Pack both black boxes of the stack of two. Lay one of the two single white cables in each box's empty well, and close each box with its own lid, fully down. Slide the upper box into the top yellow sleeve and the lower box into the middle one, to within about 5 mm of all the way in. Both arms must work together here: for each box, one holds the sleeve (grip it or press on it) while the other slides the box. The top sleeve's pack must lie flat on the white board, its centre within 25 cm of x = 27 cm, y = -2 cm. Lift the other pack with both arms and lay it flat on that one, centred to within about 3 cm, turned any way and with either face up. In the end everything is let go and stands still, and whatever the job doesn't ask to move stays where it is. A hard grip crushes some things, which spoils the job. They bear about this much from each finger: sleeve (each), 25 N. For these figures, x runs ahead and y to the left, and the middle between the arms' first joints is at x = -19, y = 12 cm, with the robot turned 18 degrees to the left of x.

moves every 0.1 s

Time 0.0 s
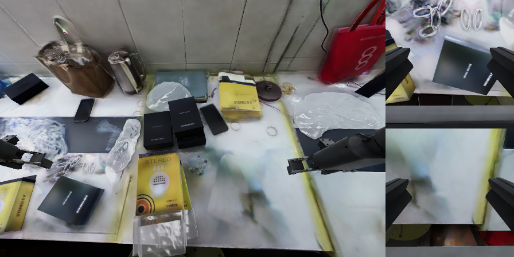C560 R581613277501600502600499500079e605577235 L371618281500600496600500503080e353582241

R497501502500497500500e500500500
R489504507502491501500e499500500
R476508513504482503500e497501500
R463511516505474504500e495501501
R450512516507468505500e494501502
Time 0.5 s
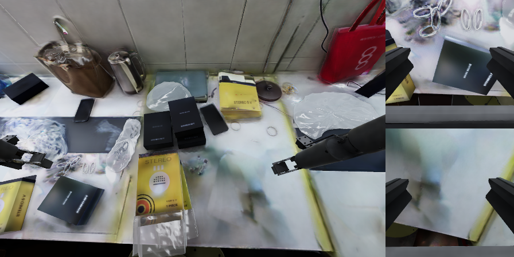C560 R568617283495600508594502533079e604577235 L371618281500600496600500503079e353582241

R439513514508463507500e493500502
R430513509508459508500e493500502
R425513502509458509500e492500503
R422511494509459510500e493500502
R424510486509461510500e493499502
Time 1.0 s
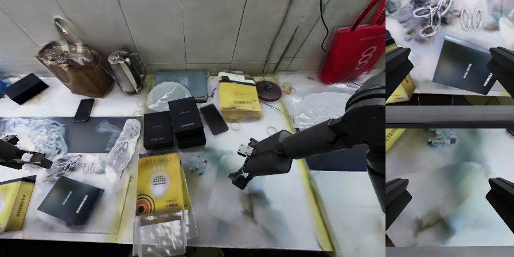C560 R529623284471595511543503590079e599577237 L371618281500600496600500503079e353582241

R428508481509464511500e494499502
R436506478509468511500e495500501
R446504478508473510500e495499502
R457503479506479508500e496499502
R469503484504485506500e496499502
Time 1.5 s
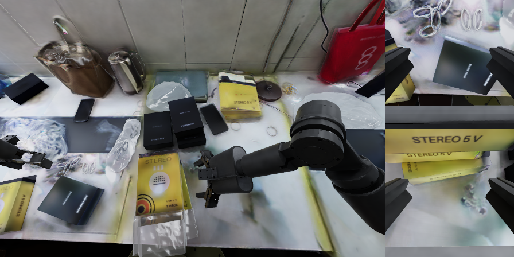C560 R499625273451587503491492599079e597577238 L371618281500600496600500503079e353582241

R483502491503492503500e498499501
R495502498e500499500
R500501502
R501501503
R502502503
R502502502
R502501502
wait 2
R494501499500500500491
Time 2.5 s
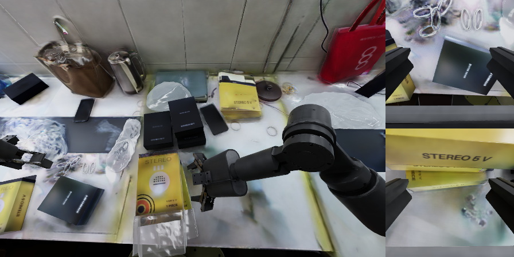C560 R495625271449586502486489599078e596576238 L371618281500600496600500503079e353582241

R488500497500500500491
R486500496500500500493
R488500497
R488500497
R486500497
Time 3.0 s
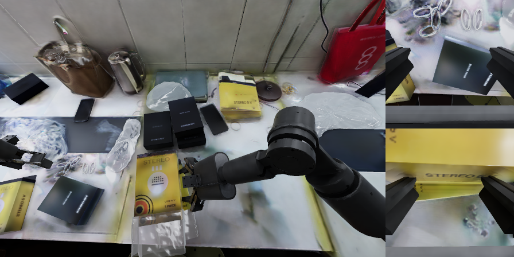C560 R489625270449586502486490599068e591577239 L371618281500600496600500503079e353582241

R486500497
R486500498
R489500499
R489499498500500496500
R488499498501501492500
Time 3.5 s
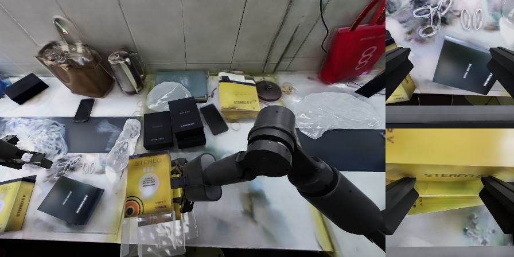C560 R482625269452588502487490599068e583576242 L371618281500600496600500503079e353582241

R485498498502500491500
R486499498502500492500
R491499498501500495500
R502499500
R509500502
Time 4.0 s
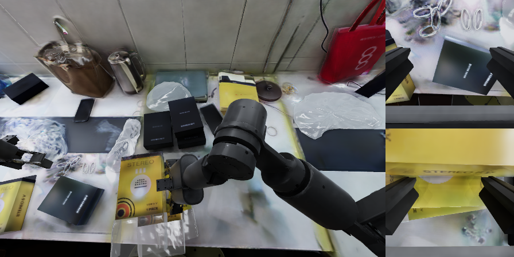C560 R479625269461592504486489598068e574572246 L371618281500600496600500503079e353582241

R510501502
R505494501
R501488500
R500485500
R500485500
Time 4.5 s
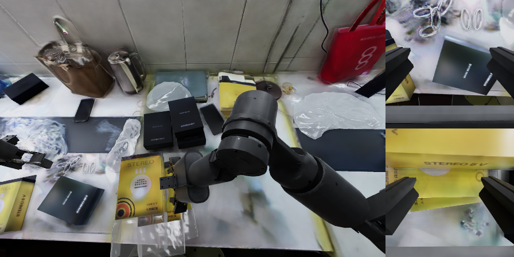C560 R481620269462592504486489598068e575570247 L371618281500600496600500503079e353582241

R500486500
R500486500
R500491500
R500497500
hold
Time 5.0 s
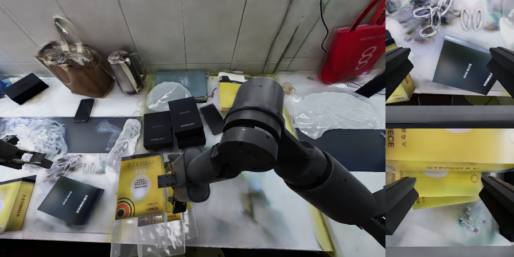C560 R481616269462592505486489598068e574568248 L371618281500600496600500503079e353582241

hold
R499500506500501501500e501500500
R496499525502502503500e501500500
R495499550505503505500e502498501
R498500573507505507500e503497502
R507501589509507507500e504497502
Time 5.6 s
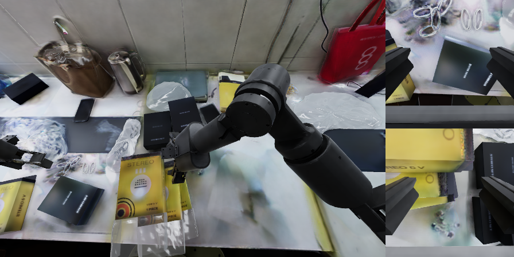C560 R480616292454588513492481598068e575567249 L371618281500600496600500503079e353582241

R519504598511508506500e504497502
R532507601513509503500e505496502
R544511595513509501500e504496503
R550513583511507499500e504496502
R549515566509506498500e503496502
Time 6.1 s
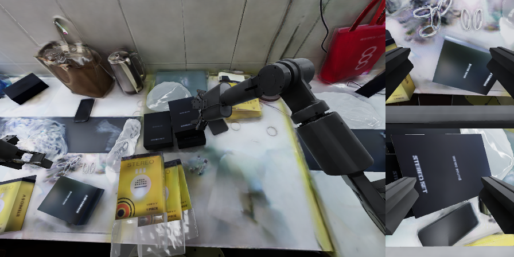C560 R500621340455581538505460591068e577565250 L371618281500600496600500503079e353582241

R541513547507505497500e503498501
R526508527504504498500e502499501
R510503510e502500500
R502500502
hold
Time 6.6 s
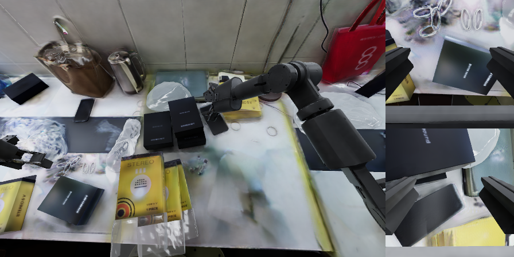C560 R510624350459580544508455589068e578564250 L371618281500600496600500503079e354582241

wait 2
L503501503500501499500e501500501
L512504510502504498500e504500502
L524507519504507497500e508500504
L535510529505510495500e512499506
L545512536507513494500e515498508
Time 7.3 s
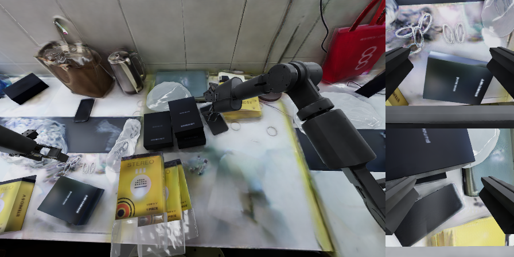C560 R510624350459580544508455589068e578564250 L383622291506600501599494491079e357582242

L553512542509516494500e517497509
L560512545510518494500e520496510
L565512548512519494500e523496510
L569510548514521495500e524496509
L570508547515522496500e524494509
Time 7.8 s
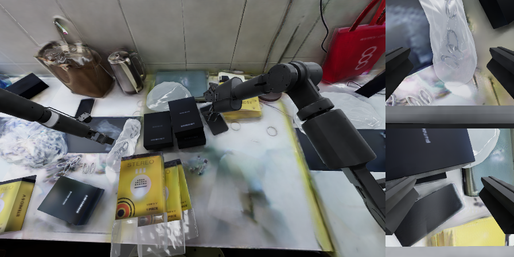C560 R510624350459580544508455589068e578564250 L417629314520596518588490454079e368580247

L570505545516521497500e524494509
L569503541517521498500e524494507
L567500537518521498500e523494506
L562497532517519499500e522493506
L556495527516517500500e521492505
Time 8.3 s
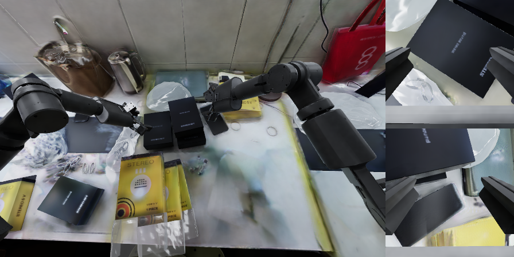C560 R510624350459580544508455589068e578564250 L451630334534587537565507424079e380576250

L549494522514515501500e519493504
L539494516512513501500e515494503
L528495511509510501500e510496502
L516497506505505500500e506497501
L507498503e502499501
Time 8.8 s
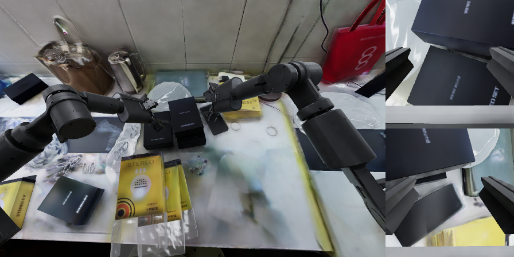C560 R510624350459580544508455589068e578564250 L467627340540580544551521416079e386574251

hold
hold
hold
hold
R500502501501500499460 L499500500500500500460
R500504502501501499460 L499500501500500500460
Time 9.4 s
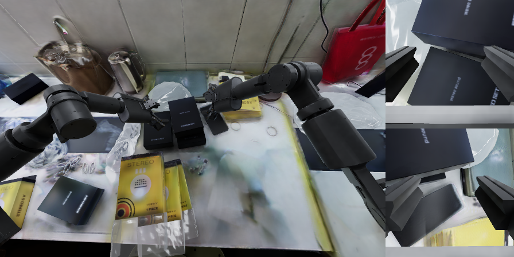C560 R510624351460580545508454588050e578564250 L467627340540580544550521416060e386574251

R500505503500501499460 L500500501500501500460
R500506503500501499461 L500499501500501500460
R499506504500501499480 L499499502500500500471e493492506
R499506504500502498500 L499499502500500500484e493491506
R499509502 L500505502
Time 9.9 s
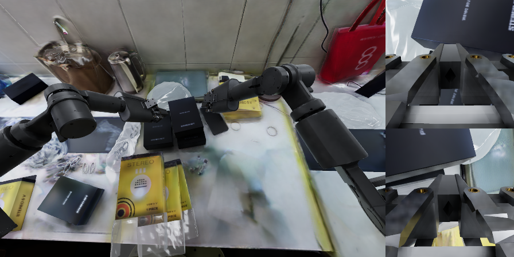C560 R510627352463581546509454588000e575564250 L468627340541580544549522415000e385572253

R498511500 L501512501
R499513500 L501514500
R498513499 L501514500
R498513499 L501515500
R499513499 L500515501
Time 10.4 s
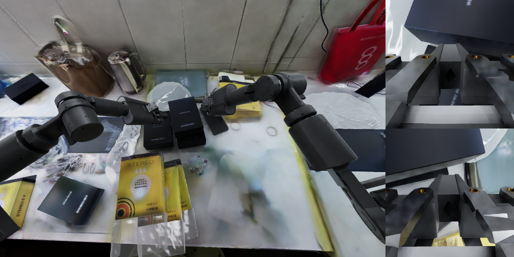C560 R509633353463580547509453588000e573565250 L468634341540580544550521416000e385573252

R499511500 L501512501
R495505499 L504505501
R492501498 L507501502e504493504
R492500498 L508500502e505492505
R492500498 L508499503
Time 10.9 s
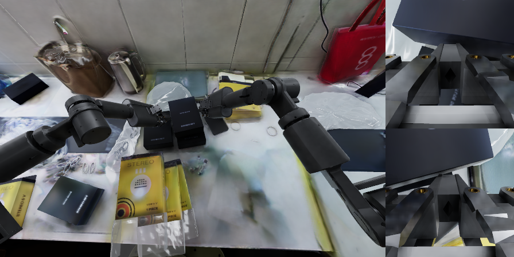C560 R507635352464581547509453588000e571566250 L470637342540580544549522416000e387573252

R493500498 L506500502
R494500498 L506499502
R495499498 L504498501
R497498499 L503497500
R501498494 L506498496
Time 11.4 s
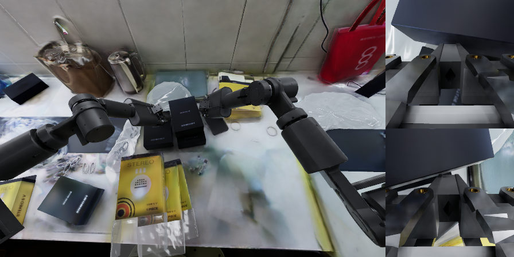C560 R507635352465581548508452587000e572566249 L470637342538581544549522416000e389572253

R505499490 L510498492
R508500489 L513499490
R508500489 L513499490
R508500488 L513498490500501500500
R508500488 L512499490
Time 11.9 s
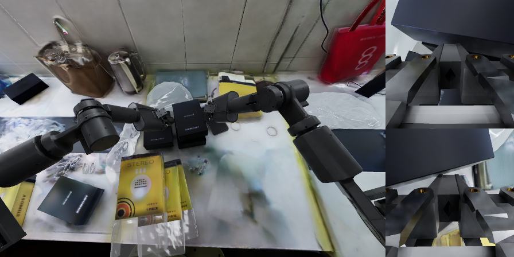C560 R512635347465581548508452587000e579571246 L475637337538581544549523416000e391573251

R508500489 L513499490
R504500492 L509499493
R503500491 L508499492
R504500488 L509499490
R506500487 L510499489
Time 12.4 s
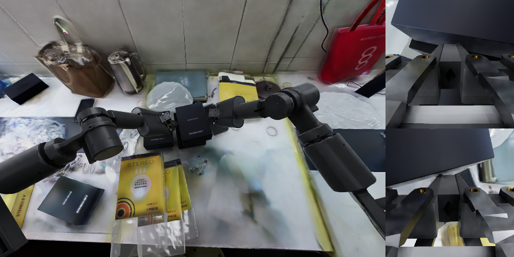C560 R516635342465581548509452587000e586574244 L479637333538581544549523416000e392575249

R506500487 L510499488500501499500
R505500486500501501500 L510498488
R505500486 L510499488
R503500491 L507499492
R501500490 L506499492497501499500
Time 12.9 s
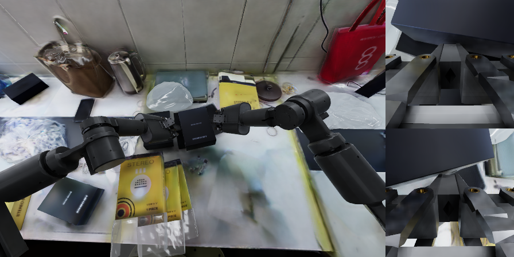C560 R519635336465581548509452587000e592576240 L482637327539582543548522415000e393578248

R501500487 L506500488495501498500e505501498
R503501485 L507499487494501497500e505501498
R502500486 L508499487494500497500
R502500487 L507499488494500498500
R501500488 L506499489494501498500
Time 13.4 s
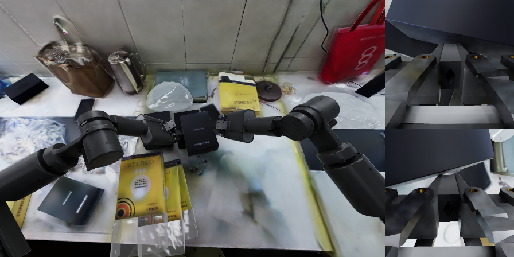C560 R521635330465581548510452587000e597578237 L484638321541585534548511413000e395577247

R500500491 L505498493497501498500
R502500497 L500499496499500500500
R505500500 L496500497
R505500500 L494500498499500501500
R505501501 L494500498
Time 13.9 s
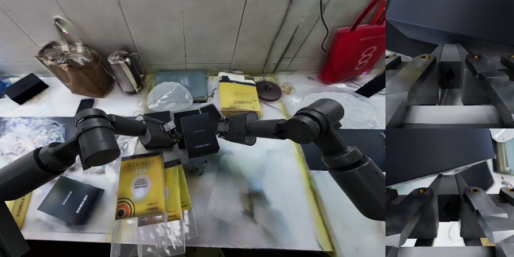C560 R522635328464580547510453588000e599578236 L484636318542585532548509413000e394577248

R506501502 L494501498500499501500
R506501501 L494501499
R504500501 L495500500e495497503
R501500500497497499535 L497498499499500501500e497495505
R500500499494494497535 L498497499498501501500
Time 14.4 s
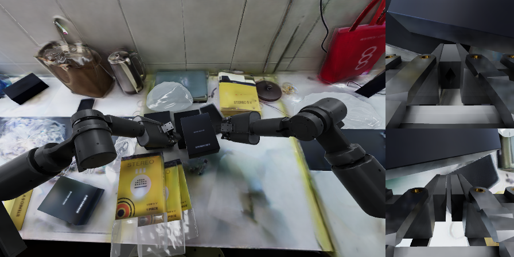C560 R524637328464583543506456590014e599577236 L482636317540586531548509413000e392577248

R499498499496496498530 L500497500
R498497499496496499540 L500498500499500499500
R499499498495494498537 L500497499
R499500498495495498528 L500497499499500500500
R498498500496496499510 L500498499
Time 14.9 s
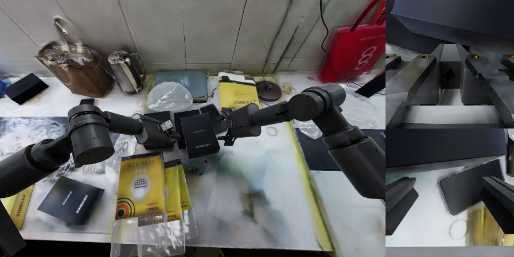C560 R524636327463587533497463593068e595572242 L482635317541586530549507413000e392576249

R499499499496496499500 L499498500498500500500
R499499499496496498500 L499498500
R499499499496496498500 L500497500
R499499499496496499500 L500498499
R499499499497497499500 L500498499499500499500
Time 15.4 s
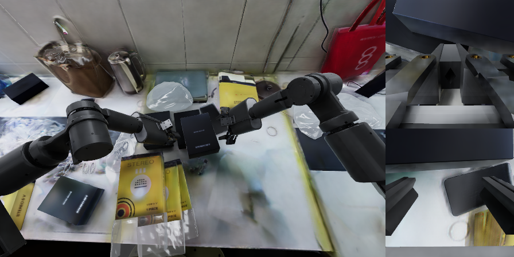C560 R524636327464590524489470595069e590567246 L482634317541587528549505413000e393575250

R499499499497497499500 L500498499
R499499499497496498500 L499498500
R499499499496496498500 L499498500499500500500
R499499500496496498500 L500498499e498493505
R498498499496496499500 L500497499499501500500e497494505
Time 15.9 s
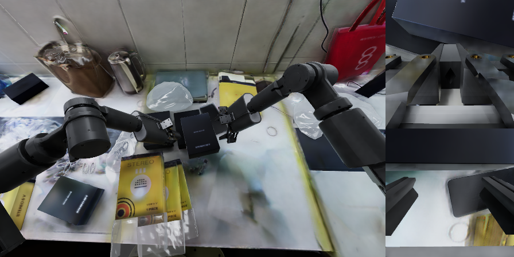C560 R524636326465592515481477595069e585562250 L483632316542587527548503413000e393573251

R498498499497496499500 L499498500
hold
hold
hold
hold
R500506499 L499506501
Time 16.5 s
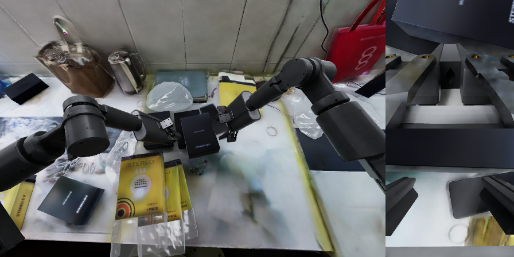C560 R523635326465593512478479595069e582560252 L483632316542587526548503412000e392573251

R500512498 L499512502
R500513498 L498514503
R500510498 L498509502
R496504499 L503503502
R493501498 L507501502
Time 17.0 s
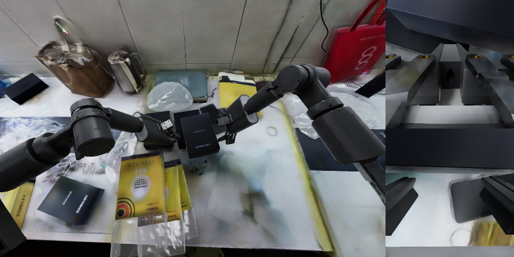C560 R522639325465593512478479595069e582562251 L482637317542587526548503413000e393573251

R491500498 L508500502
R492501498 L509499502
R493500498 L507500502
R494500498 L506500502
R500500494 L506499496499499501500
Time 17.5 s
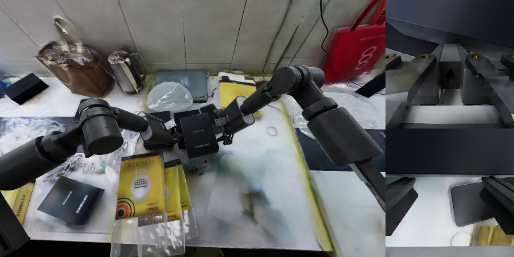C560 R521640325466593513478479595069e581562251 L484638318540588526548504413000e396572251

R505500489 L508498491
R507500487 L510499489499500502500
R506500489 L509499491
R505500489502500501500 L508498490500500501500
R505500488504500501500 L508499488500500501500
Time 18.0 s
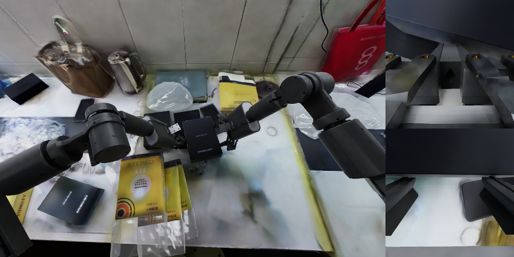C560 R524639319466593515479477595069e589567246 L487638313537590525549504413000e400571250

R506502487505500501500 L509500487500500501500
R506501487506500502500 L509499488500500501500
R506501487505499502500 L508499488499500502500
R506503488506499502500 L508501488496500499500
R505504488507500502500 L509504488493500496500
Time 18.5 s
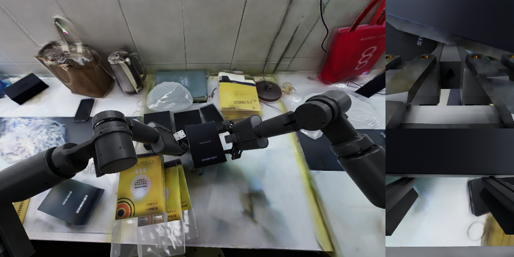C560 R527640313463590525479466592069e602574238 L491639306536591521548502412000e403572249

R505506487506500502500 L508505488491500496500
R503504492503500501500 L505502493495500498500
R503503493504500501500 L506502493495500497500
R504503490506500502500 L507504490492500496500
R506506487506500502500 L508504488491499495500
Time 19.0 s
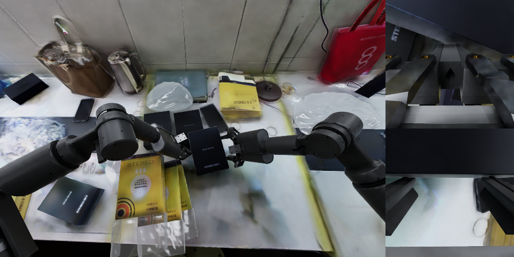C560 R530642308461586534480456588069e611578229 L493641301540591509548487413000e404571249

R503504492503500501500 L506501492495499497500
R501504493503499502500 L504502493504500502500e496503500
R500505491504498505500 L504504490511500506500e498510495
R502508488504497505500 L504505489513500508500
R502508487503497505500 L505504489512500508500
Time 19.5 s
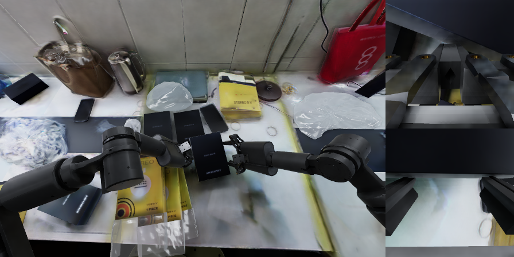C560 R531645304455581539481449584069e618580220 L495643296533592520550501413000e404574247

R502505486500499503500 L505503488503501503500
R502503486497500501500 L505502487494501498500e508507491
R503502486497498502500 L507501487490500495500e507505493
R505501487497497504500 L509500487489499494500
R505501487497497505500 L509501487489499494500
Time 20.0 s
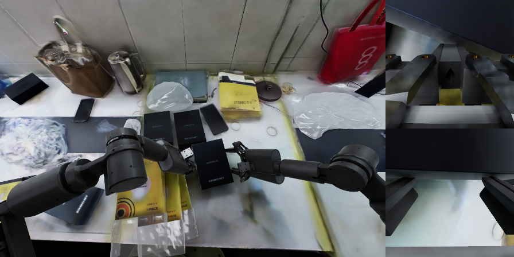C560 R533647297450580534481451585069e622580215 L497645289537593509549490413000e407576244

R507502490496498503500 L510502490490500493500
R509504491494500500500 L512504493491500493500
R509505493491502499500 L512505497499501496500
R509507495489503498500 L512506500507503498500e496505498
R508507495490503498500 L511506501510504499500e496507497
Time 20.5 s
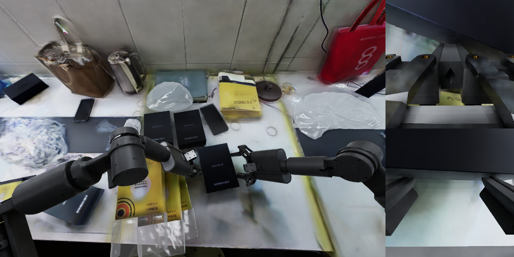C560 R538650293451584524484465592069e623578217 L502648287543590506545484412000e407577243

R508507495490504498500 L510507501510504500500
R509507494489504498500 L511507501510504500500
R508507494489503499500 L511506501509504500500
R505504491494503502500 L508503496505504499500
R501500487498502504500 L506500492501503499500e503509490
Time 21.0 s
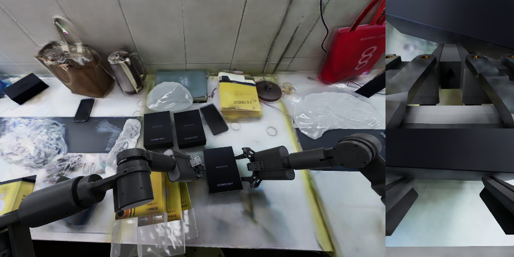C560 R543653289453587514490479597069e622577219 L506650287544589515538497407000e406581241

R502500485500502505500 L505499490500503499500e505509489
R502500486500502505500 L506499489500503498500
R502501486499502505500 L505500490500503498500
R502500488499501504500 L505499491
R501500492 L504499494
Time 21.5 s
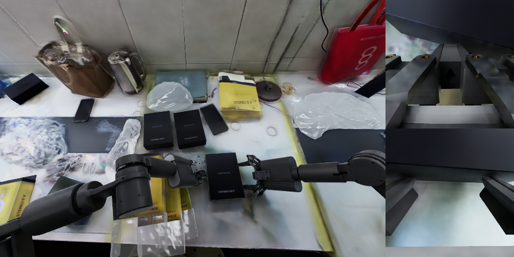C560 R544653283447584515495479598069e628577211 L508650282546588513533497406000e407584237

R500500493500501503500 L503499495500502499500
R500499492500501504500 L503499494
R501500491500501503500 L504499494500502499500e504504493
R501500492500501503500 L504499494e504505493
R501500492500501503500 L504499494499501499500
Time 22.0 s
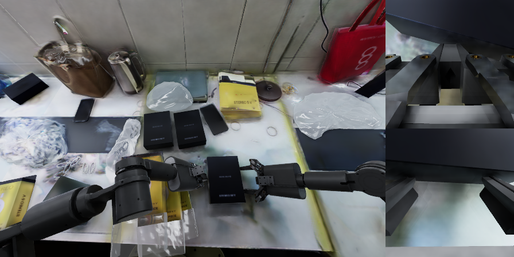C560 R545653279443581516498479598069e631577206 L509650279547588512530496405000e407585235

R500500493 L503499495500502499500
R500499494500501502500 L503499495
R500499494 L503499496
R500500495499501502500 L503499496500501499500
R500500496 L503499497
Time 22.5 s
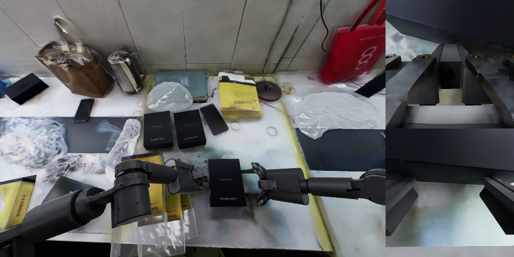C560 R545653276441579517500479598069e633576203 L510650277548587511528497404000e407586235

R500499496500500502500 L503499497
R500499496 L502499497499501499500
R499500496500500502500 L502499498
R499500497 L503499498e503502496
R499500498 L503499498e503503495
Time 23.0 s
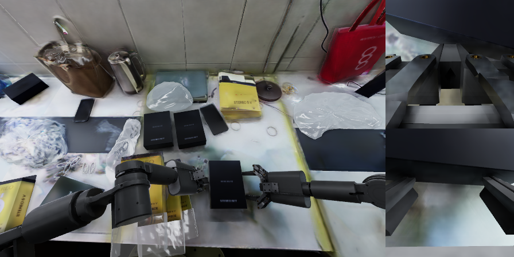C560 R545653274439578517501479598069e634576201 L510651276548587510527496404000e408586234

R499499498500501501500 L502499498500501499500
R499499497 L502499498
R499500497500500502500 L502499497
R499500498 L502499497
R499499497 L502498497
